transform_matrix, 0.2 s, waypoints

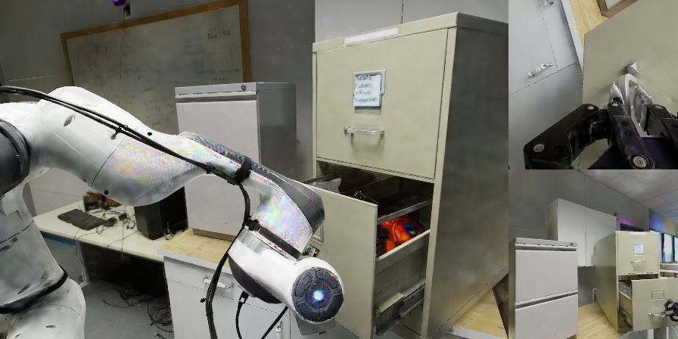R 423 -261 229, 77 45 -46, 60 -27 75, 12. Camera -176 -545 642, 81 53 -24, 53 -84 -5
matrix: -0.215 0.604 0.767 0.423 0.853 -0.266 0.448 -0.261 0.475 0.751 -0.459 0.229; gripper: 0.012

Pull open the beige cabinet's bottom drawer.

matrix: -0.213 0.617 0.757 0.355 0.850 -0.266 0.455 -0.236 0.483 0.741 -0.468 0.225; gripper: 0.000
